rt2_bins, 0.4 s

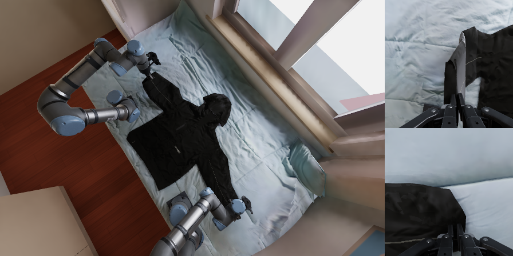R 322 -657 141, -4 -34 -94, -14 -93 35, 9. L 284 417 360, -2 8 -100, 18 -98 -8, 8. Camera 247 -220 1318, 11 18 -98, 86 -52 0

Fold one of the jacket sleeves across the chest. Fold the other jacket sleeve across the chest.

0 128 128 128 128 128 128 255 145 37 129 138 131 128 255
